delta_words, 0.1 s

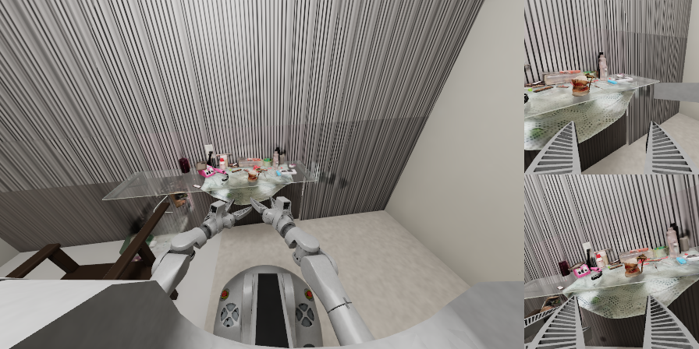R -4 486 582, -43 14 89, 89 26 38, 99. L -110 531 592, 47 21 86, 88 0 -48, 104. Base. Camera 594, 0 50 86, 100 0 0

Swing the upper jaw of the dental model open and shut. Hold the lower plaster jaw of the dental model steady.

R tipaway 0 open 1 L right 0 open 2 B507507493
